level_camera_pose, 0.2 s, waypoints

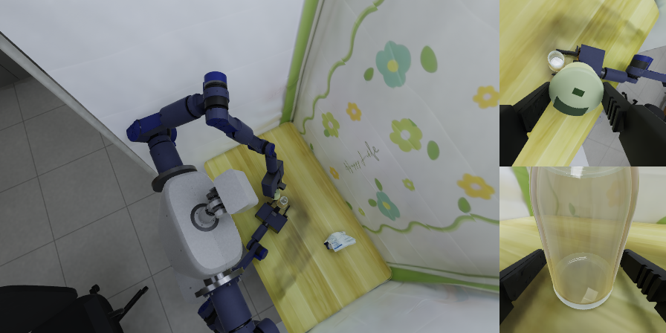R 176 1406 275, 60 18 78, 79 0 -61, 74. L 117 1205 287, 13 91 -39, -43 -30 -85, 46. Camera 1429, 0 95 33, 100 0 0
R544851319560518578579500439074 L529801322513591461457470415046

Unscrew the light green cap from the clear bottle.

R541843313561518577578499438074 L529801322513591461457469415000
